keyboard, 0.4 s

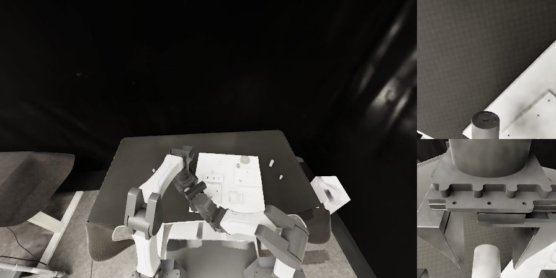R -94 795 366, -55 38 75, 81 0 59, 30. L -109 771 392, -5 100 6, 81 0 59, 55. Camera 865, -1 72 70, 100 2 0

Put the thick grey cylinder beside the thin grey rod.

R> x30 L> f10 s1
